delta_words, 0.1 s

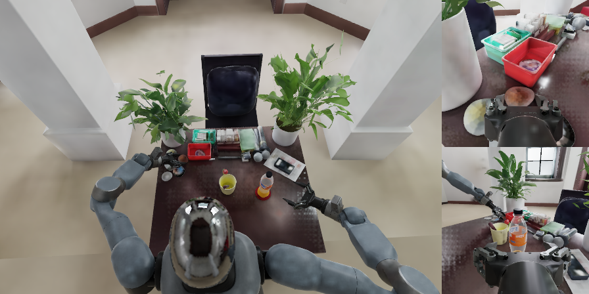R 305 1097 464, -75 34 57, 61 0 79, 102. L -259 1291 757, 60 66 44, 59 0 -81, 69. Camera 1299, -1 84 55, 100 2 0

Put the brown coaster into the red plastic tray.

R right 0 open 1 L left 2 down 2 near 3 tipaway 0 close 16
